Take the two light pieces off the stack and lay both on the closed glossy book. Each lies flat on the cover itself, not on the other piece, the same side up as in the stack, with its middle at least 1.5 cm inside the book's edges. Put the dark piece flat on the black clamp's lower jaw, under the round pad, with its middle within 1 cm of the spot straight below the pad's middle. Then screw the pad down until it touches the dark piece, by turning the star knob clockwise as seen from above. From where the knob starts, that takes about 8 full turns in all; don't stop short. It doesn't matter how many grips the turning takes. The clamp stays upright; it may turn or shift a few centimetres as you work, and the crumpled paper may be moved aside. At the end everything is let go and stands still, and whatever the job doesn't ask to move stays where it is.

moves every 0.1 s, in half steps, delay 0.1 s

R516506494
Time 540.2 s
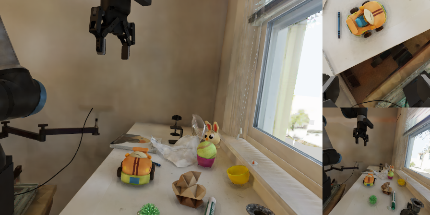C508 R467489383502600500453501412085

R554526480500506500500
R604558459500514500500
R646596437500520502500
R667628419500522502500
R666654409500524502500
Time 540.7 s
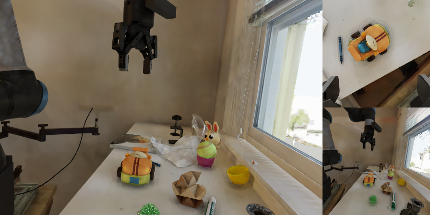C508 R491504373501600500444500417085

R648666409500524502500
R620664416500522502500
R586640431500516502500
R550594455500512502500
R520544480
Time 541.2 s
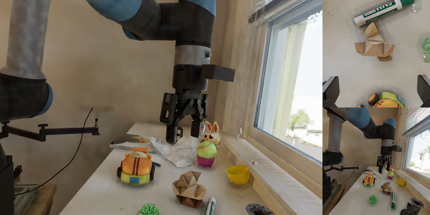C508 R516537356500600500432500426085

R505512493
hold
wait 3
R506536497500502500500
R516598496500508500500
R516624498500510500500
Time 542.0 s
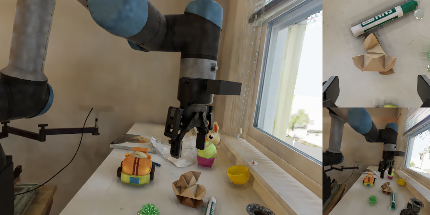C508 R518545355500600500430500428085

R508580501502508500500
R498526502
hold
hold
hold
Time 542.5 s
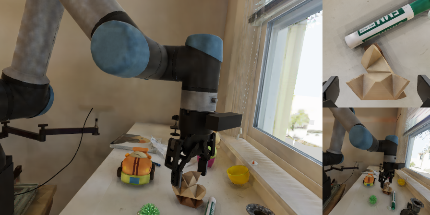C508 R519555354500600500428500431085

hold
R498500502500500500460
R500498502500500500460
R500498500500500500460
R500498500500500500460
R500498500500500500460
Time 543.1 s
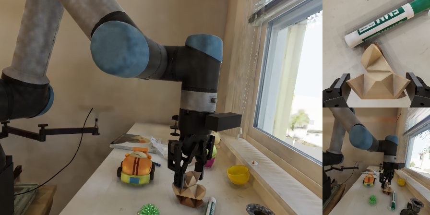C508 R519555355500600500428500431060

R500498500500500500460
R500476500500500500460
R500456500
R497440506
R493440515
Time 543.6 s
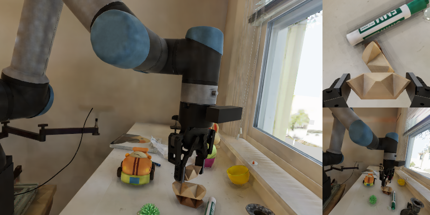C508 R519549355500600500428500431060

R485438528
R481438534
R486460523
R495482511
hold
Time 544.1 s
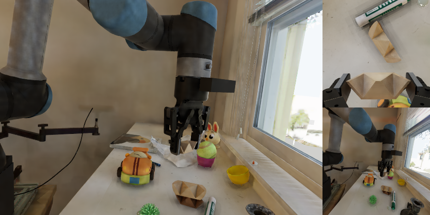C508 R516538360500600500428500431060

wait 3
R498502516500494500490
R490508559500480500490
R476516619500460500490
R455522671500442500490
R428528706500426500490
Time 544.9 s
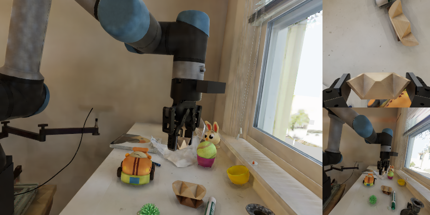C508 R512541378500600501444500417060

R402532721500418498490
R376532722500412498490
R360532703500414498490
R353528674500418500490
R361526637500430500490
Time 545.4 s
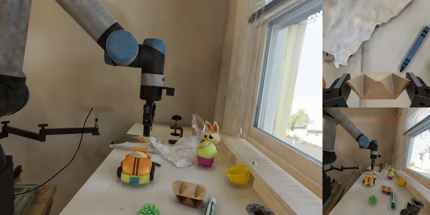C508 R484548426500600500508500400060

R385520600500446500490
R426514560500466498490
R468506523500484498490
R492502505
R502500500
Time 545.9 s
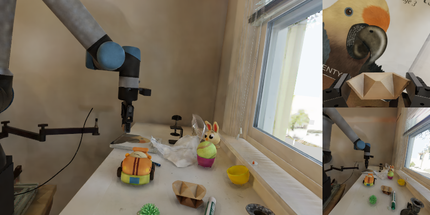C508 R468551440500600500533500406060

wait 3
R502524500
R502568500
R500586498
R498556498
R498518498
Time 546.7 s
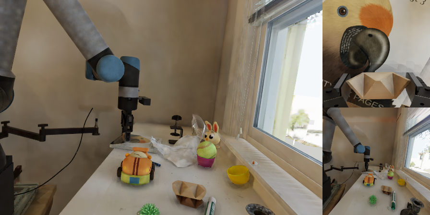C508 R468562440500600500534500406060

hold
hold
hold
R500502498500500500518
R500502498500502500518
R500502500500500500518
